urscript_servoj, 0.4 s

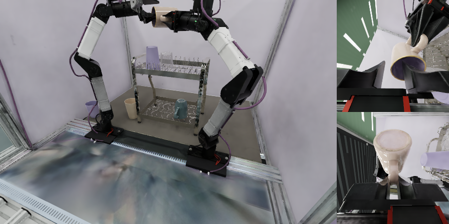R joints 53 71 109 -32 -1 88, 178 -19 595, 58 81 10, 6 8 -99, 18. L joints -45 87 142 -48 22 69, 219 40 637, 37 -92 11, -25 -21 -94, 54. Camera -578 -304 584, 81 29 -51, 34 -94 0
servoj([0.9327, 1.2396, 1.9011, -0.5514, -0.0174, 1.5423]) # right
rq_move(206) # right
servoj([-0.7924, 1.5170, 2.4837, -0.8453, 0.3887, 1.2088]) # left
rq_move(105) # left

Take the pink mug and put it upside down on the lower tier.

servoj([0.9343, 1.2337, 1.8954, -0.5319, -0.0171, 1.5429]) # right
rq_move(255) # right
servoj([-0.7899, 1.5108, 2.4972, -0.8343, 0.3910, 1.2052]) # left
rq_move(102) # left
